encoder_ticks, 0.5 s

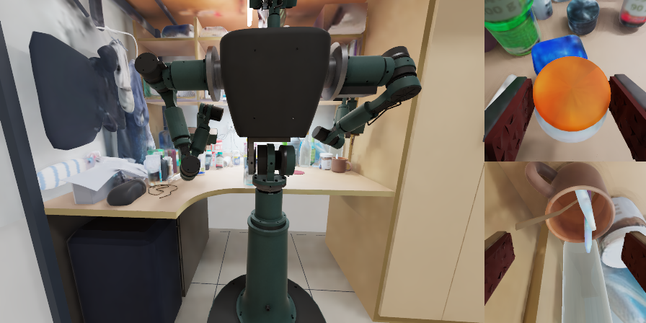R joints 148 -110 106 94 -40 -120 -6, 471 -484 194, 37 -14 -92, 34 94 -1, 61. L joints -69 -110 155 -147 78 105 -18, 342 348 168, 65 24 -72, 29 -96 -6, 37. Camera -646 57 304, 98 6 -20, 6 -100 0
3737,795,3258,3119,1595,680,1977,61,1262,799,3816,379,2936,3244,1848,37

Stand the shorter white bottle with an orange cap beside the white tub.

3735,794,3259,3116,1593,681,1981,60,1293,790,3830,379,2925,3207,1868,22
